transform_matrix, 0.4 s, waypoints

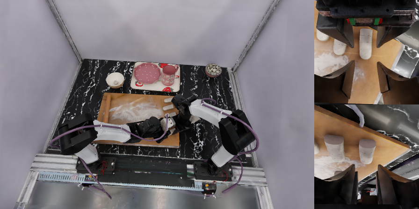R 196 -92 61, -7 12 -99, -89 -45 1, 45. L 172 -49 64, 36 -73 -59, -89 -45 1, 44. Camera -162 1 934, 51 0 -86, 4 -100 2
right matrix: 0.448 -0.891 -0.069 0.196 -0.883 -0.453 0.120 -0.092 -0.138 0.007 -0.990 0.061; gripper: 0.045
left matrix: 0.267 -0.894 0.359 0.172 -0.522 -0.447 -0.726 -0.049 0.810 0.007 -0.586 0.064; gripper: 0.044

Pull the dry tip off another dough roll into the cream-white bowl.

right matrix: 0.445 -0.892 -0.077 0.196 -0.884 -0.451 0.121 -0.093 -0.143 0.014 -0.990 0.046
left matrix: 0.254 -0.894 0.370 0.181 -0.517 -0.449 -0.729 -0.066 0.817 -0.006 -0.576 0.052
